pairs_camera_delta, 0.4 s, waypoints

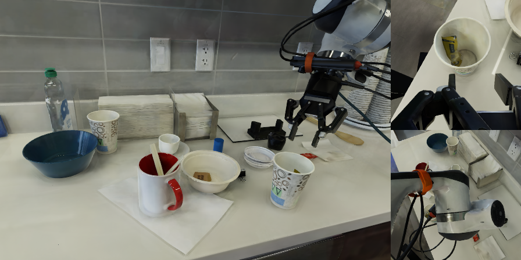R 261 23 597, -39 92 -8, -70 -24 67, 53. Camera 407, 7 -90 -44

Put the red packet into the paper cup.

position x=+49 y=-14 z=+83 rotation rx=+15.5 ry=+27.3 rz=-11.9 grip=+1
